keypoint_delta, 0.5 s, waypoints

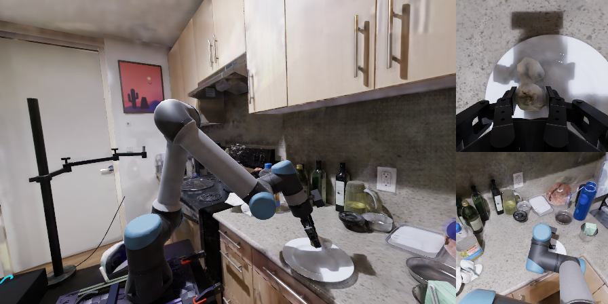R 293 401 628, 37 93 -7, -30 5 -95, 36. Camera 468, -1 10 99, 100 6 0

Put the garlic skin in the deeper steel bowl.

R678470532481503499514500566
